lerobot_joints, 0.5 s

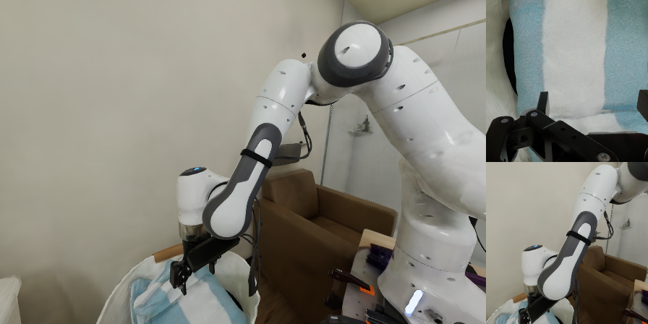R joints 19 34 16 -120 -16 153 51, 462 335 -12, -3 1 -100, 6 100 1, 88. Camera 111 537 446, 65 -73 -22, -74 -67 1
{"j1.pos": 18.9, "j2.pos": 34.1, "j3.pos": 15.5, "j4.pos": -120.4, "j5.pos": -16.2, "j6.pos": 153.1, "j7.pos": 51.0, "grip.pos": 100}

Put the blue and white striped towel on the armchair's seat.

{"j1.pos": 22.5, "j2.pos": 39.8, "j3.pos": 11.8, "j4.pos": -116.9, "j5.pos": -18.6, "j6.pos": 156.2, "j7.pos": 53.7, "grip.pos": 100}
